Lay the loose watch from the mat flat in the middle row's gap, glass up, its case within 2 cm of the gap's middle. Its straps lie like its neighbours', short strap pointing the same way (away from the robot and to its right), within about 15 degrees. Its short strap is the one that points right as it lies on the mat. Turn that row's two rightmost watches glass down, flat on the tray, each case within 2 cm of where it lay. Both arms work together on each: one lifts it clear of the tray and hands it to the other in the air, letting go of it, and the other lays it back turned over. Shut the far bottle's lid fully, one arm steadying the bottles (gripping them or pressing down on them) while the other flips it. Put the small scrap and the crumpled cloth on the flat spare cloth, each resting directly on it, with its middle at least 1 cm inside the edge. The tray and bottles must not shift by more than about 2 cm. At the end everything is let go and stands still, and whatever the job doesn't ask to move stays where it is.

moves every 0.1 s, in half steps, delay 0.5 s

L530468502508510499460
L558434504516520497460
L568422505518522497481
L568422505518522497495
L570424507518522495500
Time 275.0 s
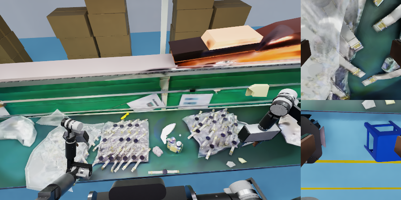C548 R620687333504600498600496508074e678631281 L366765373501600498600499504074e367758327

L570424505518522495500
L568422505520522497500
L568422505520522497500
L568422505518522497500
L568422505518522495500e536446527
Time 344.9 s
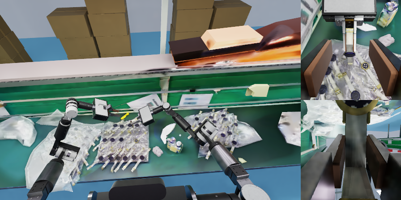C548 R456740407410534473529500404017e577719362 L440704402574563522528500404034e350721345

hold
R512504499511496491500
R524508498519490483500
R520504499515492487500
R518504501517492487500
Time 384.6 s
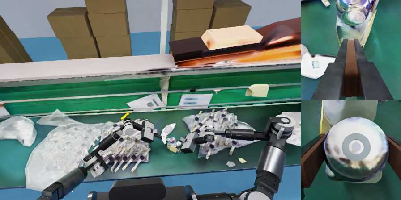C548 R546768376451582528549500587048e663678345 L517757383577564496495500400000e397742339

L510502499
L518502497
L520498497
L520494497e501476514
L514486497e495472520
L506482500
L508478501
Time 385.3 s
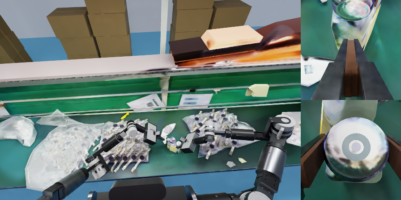C548 R546768376451582528549500587048e663678345 L520761382577564496495500400000e400743338

L510478501
L514482499
L516486497e505476510
L518490499e505476510
L514494501
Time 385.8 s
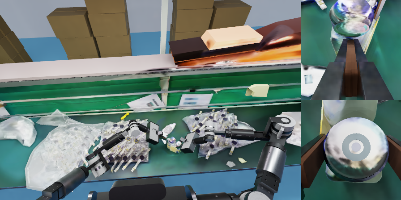C548 R546768376451582528549500587048e663678345 L524758382576564496494500400000e402739340

L514494497
L512496499
L512498499
L512498499
L510498499
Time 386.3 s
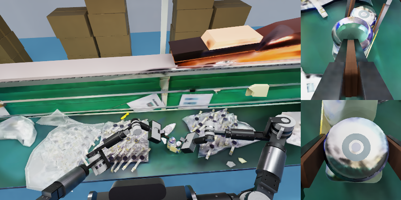C548 R546768376451582528549500587048e663678345 L528754382576564496494500400000e404734342

L510498499
L508500499e502488506
L508500499e500488506
L506502500
L506502500
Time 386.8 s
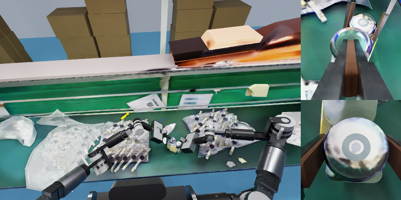C548 R546768376451582528549500587048e663678345 L531753381577564496494500400000e407733342

L506500500
L504500500
L504500500
L504502498
L504502498
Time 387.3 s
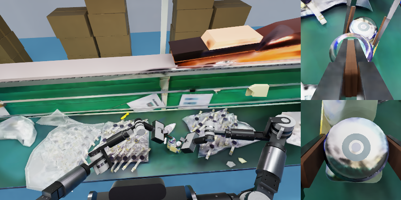C548 R546768376451582528549500587048e663678345 L533753381576564496495500400000e408731343

L504504500
L504504500
L504502498
L504502498
L504504500
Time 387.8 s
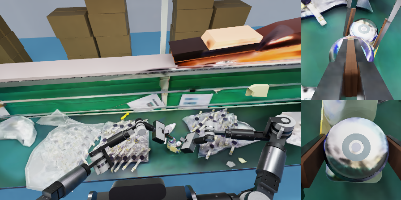C548 R546768376451582528549500587048e663678345 L535753381577564496495500400000e409730343

L504504500
hold
hold
hold
hold
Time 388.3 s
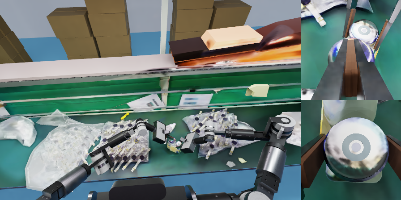C548 R546768376451582528549500587048e663678345 L536754381577564496495500400000e409730342

hold
R500500500500500500527 L496490500500500500540
R500500500500500500527 L492478499500500500540
R500500500500500500509 L492472501500500500540
L494478502500500500534
L490482501500500500520
Re496482502 L484480503500500500505
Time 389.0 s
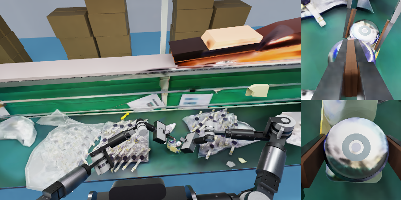C548 R546768376451582528549500587057e663678345 L536754381576564496494500400010e410730342

Re494480502 L482478503
L486484501
R513480493 L480478503
R525460486 L472468504
R529452486 L468466504
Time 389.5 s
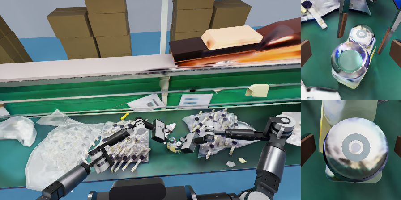C548 R546768375451582528549500587074e663678344 L533748381576564496494500400073e408728344

R529450486 L466466503
R529450486e527452460 L466466503
R529452484e525452458 L468466504
R519472493 L482480503
R504492500 L496494502
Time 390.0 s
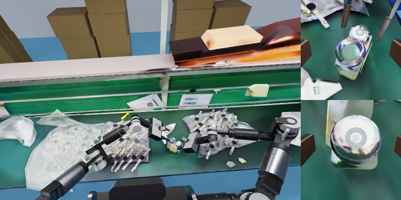C548 R549763373451582528549500587074e665673341 L527742381576565496494500400073e404726346

hold
hold
hold
hold
hold
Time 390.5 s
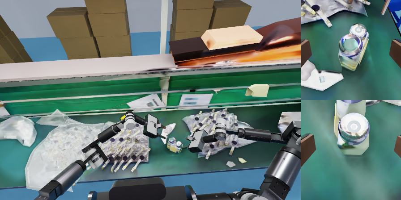C548 R555753370451582528549500587074e672666332 L521735382576564496494501400073e398724348

hold
hold
hold
hold
hold
hold
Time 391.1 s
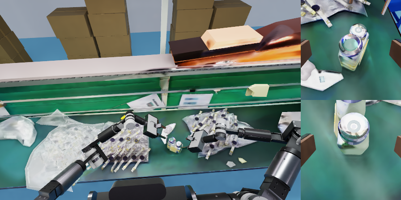C548 R555753370451582528549500587074e671665332 L521735382576564496494500400073e398724348

hold
hold
hold
hold
hold
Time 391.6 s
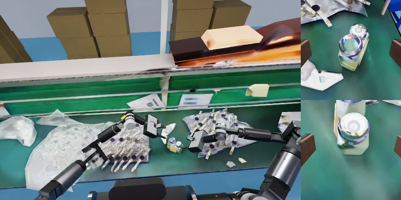C548 R555753370451582528549500587074e671665332 L521735382576564496494500400073e398724348

done
